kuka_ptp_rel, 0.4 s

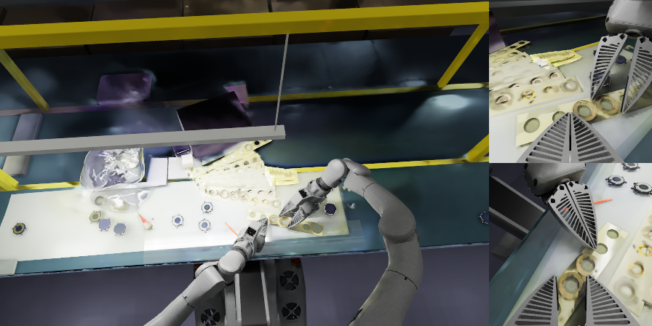R joints 1 -44 -121 -60 43 25 68, 481 -159 22, -23 53 -82, 92 39 -1, 44. L joints 83 29 40 -127 -38 49 25, 484 -77 19, 67 -47 -57, -57 -82 0, 0. Camera 36 36 1301, 49 -3 -87, -7 -100 0

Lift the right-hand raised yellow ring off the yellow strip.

R: PTP_REL {A1 0.15, A2 -0.65, A3 -0.20, A4 -1.14, A5 -0.65, A6 -0.03, A7 -1.26}
R: GRIP(38.3)
